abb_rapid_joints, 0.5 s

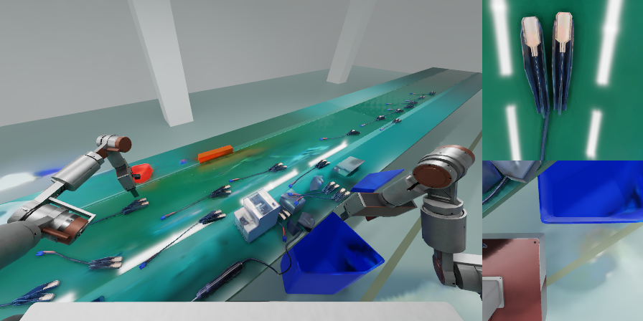R joints 139 -55 -97 -116 54 138 32, 392 -422 267, 25 1 -97, -1 -100 -1, 84. L joints -139 -67 121 -55 -37 94 45, 637 568 138, 0 0 -100, -82 -57 0, 84. Torso joints 112. Base. Camera 56 0 804, 78 0 -63, 0 -100 0
T_ROB_R: MoveAbsJ [138.7,-55.4,-97.0,-116.1,54.3,138.1,31.9], vmax, fine, tool0;
T_ROB_R: g_MoveTo 84.0;
T_ROB_L: MoveAbsJ [-139.0,-67.4,121.4,-55.5,-37.5,94.5,44.6], vmax, fine, tool0;
T_ROB_L: g_MoveTo 83.6;
Set_torso [112.0];
Set_base [0.0,0.0,0.0];

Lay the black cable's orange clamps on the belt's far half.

Stop;
